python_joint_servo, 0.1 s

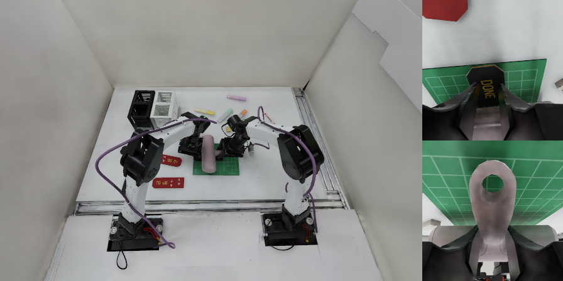R joints 27 113 74 -44 -18 118, 313 -47 38, -2 33 -94, -100 -1 2, 29. L joints -38 122 92 -65 -8 -117, 320 65 30, 3 17 -99, 99 -16 0, 25. Camera -110 19 852, 52 -3 -85, -4 -100 0
right.servo_j([0.475, 1.965, 1.289, -0.763, -0.308, 2.067])
right.gripper.move(0.029)
left.servo_j([-0.661, 2.124, 1.608, -1.131, -0.142, -2.048])
left.gripper.move(0.025)

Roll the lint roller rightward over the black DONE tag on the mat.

right.servo_j([0.471, 1.957, 1.288, -0.766, -0.307, 2.062])
right.gripper.move(0.000)
left.servo_j([-0.663, 2.127, 1.612, -1.128, -0.119, -2.030])
left.gripper.move(0.024)
